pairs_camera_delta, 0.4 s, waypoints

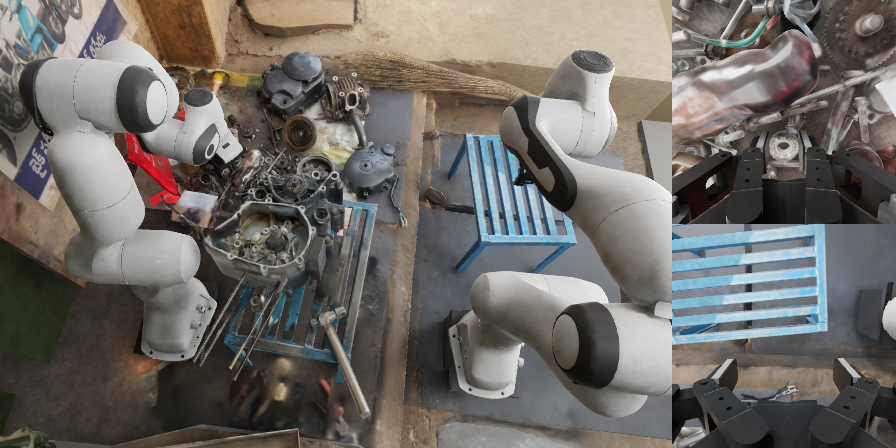R 420 -135 1066, -3 42 91, -10 90 -42, 85. L -334 -163 1387, -3 42 91, -69 65 -32, 26. Camera 1219, 2 -42 -91

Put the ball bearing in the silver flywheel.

L: position x=+9 y=-25 z=-65 rotation rx=+0.0 ry=+0.7 rz=+0.6 grip=-25
